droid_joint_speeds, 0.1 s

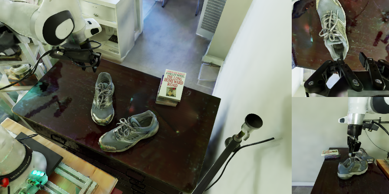R joints 0 -11 0 -151 -3 142 -14, 430 4 188, 5 -1 -100, -29 96 -3, 46. Camera 26 -483 806, 51 27 -82, 47 -88 0

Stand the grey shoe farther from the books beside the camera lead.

[0.00, 0.07, -0.01, 0.04, -0.05, -0.01, -0.04, 0.52]
